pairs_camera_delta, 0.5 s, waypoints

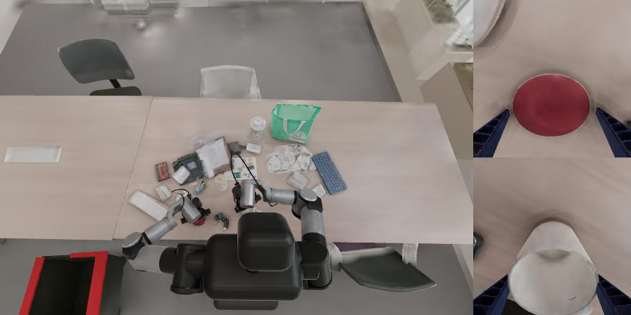R 63 275 1244, 0 36 93, 87 -47 18, 88. L -227 358 1302, 0 36 93, 94 -32 12, 102. Camera 1358, 0 -36 -93

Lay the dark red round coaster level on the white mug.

R: rotation rx=+0.0 ry=+0.1 rz=+0.1 grip=-18 | L: position x=+0 y=+1 z=+2 rotation rx=-0.1 ry=+0.0 rz=-0.1 grip=-30
